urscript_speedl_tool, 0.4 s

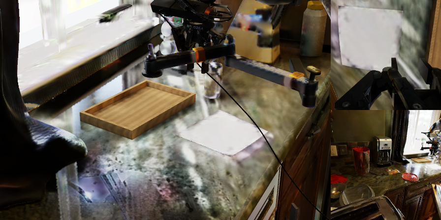R 77 457 1204, 2 100 0, -80 1 60, 34. Camera 612, 0 43 90, 100 0 0

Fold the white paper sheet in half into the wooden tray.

speedl(in_tool([-0.007, 0.003, 0.120, 0.00, 0.00, 0.00]), a=5)
rq_move(148)
